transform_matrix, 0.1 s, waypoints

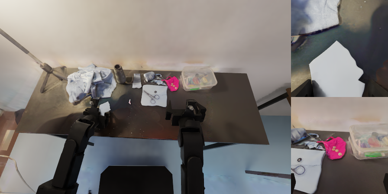R 448 -240 135, 94 -2 -35, -1 -100 3, 99. L 451 127 13, 69 -19 -70, -26 -97 0, 63. Camera 229 -97 659, 43 2 -90, 1 -100 -2
right matrix: 0.353 -0.009 0.936 0.448 0.028 -0.999 -0.021 -0.240 0.935 0.034 -0.352 0.135; gripper: 0.099
left matrix: 0.674 -0.260 0.691 0.451 -0.181 -0.966 -0.187 0.127 0.716 0.001 -0.698 0.013; gripper: 0.063

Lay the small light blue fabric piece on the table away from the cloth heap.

right matrix: 0.352 -0.009 0.936 0.448 0.028 -0.999 -0.021 -0.242 0.936 0.034 -0.351 0.136
left matrix: 0.686 -0.241 0.687 0.449 -0.168 -0.970 -0.173 0.132 0.708 0.003 -0.706 0.009; gripper: 0.054
